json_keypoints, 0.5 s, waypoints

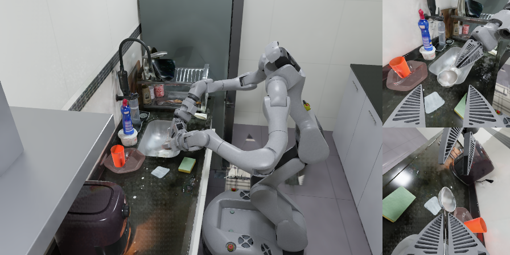R 524 -2 175, 36 72 -59, 71 19 67, 7. L 493 136 219, 43 -66 -61, -83 -55 0, 101. Camera 173 1565 1327, 13 -82 -56, -99 -15 0
{"right": {"points": [481.0, -88.6, 245.7, 514.6, -4.2, 166.1, 533.8, 1.0, 184.2]}, "left": {"points": [440.9, 215.3, 292.6, 442.6, 102.7, 219.2, 543.5, 169.5, 218.8]}}

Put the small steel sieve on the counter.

{"right": {"points": [479.6, -86.6, 244.6, 515.0, -1.3, 167.4, 529.2, 2.6, 180.8]}, "left": {"points": [440.4, 214.6, 291.9, 441.6, 101.6, 218.7, 543.4, 169.1, 218.1]}}
